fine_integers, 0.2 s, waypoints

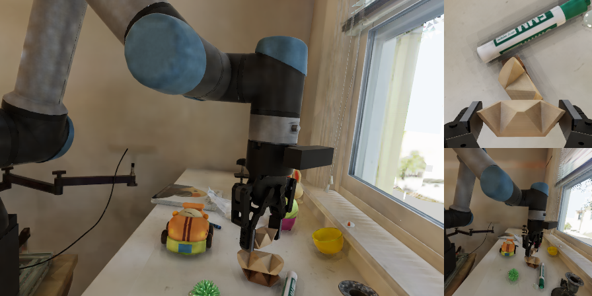R 509 -172 73, 0 0 -100, -87 -49 0, 60. Camera 327 -557 267, 26 96 -13, 97 -25 9
50910,-17181,7300,-27077,15846,19,6012

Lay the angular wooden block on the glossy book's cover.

50720,-16338,10298,-27097,15844,-2,1991
